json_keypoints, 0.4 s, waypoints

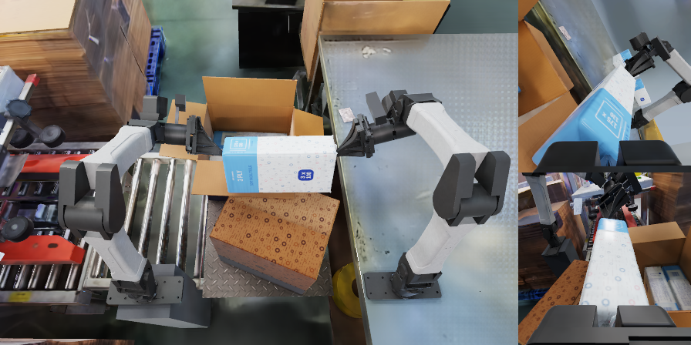R 326 -185 492, -7 94 -34, 98 0 -20, 0. L 331 147 495, 4 -98 -21, -46 -21 86, 0. Camera -122 46 1212, 48 -1 -88, -2 -100 0
{"right": {"points": [333.4, -297.6, 532.2, 315.7, -184.8, 493.8, 335.3, -184.8, 489.9]}, "left": {"points": [325.7, 264.5, 520.9, 326.2, 145.3, 504.1, 335.5, 149.4, 486.8]}}

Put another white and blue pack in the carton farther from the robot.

{"right": {"points": [330.9, -217.4, 533.2, 292.1, -104.7, 516.2, 311.5, -100.1, 514.2]}, "left": {"points": [287.8, 311.3, 525.9, 297.7, 191.6, 518.3, 302.9, 194.9, 499.3]}}
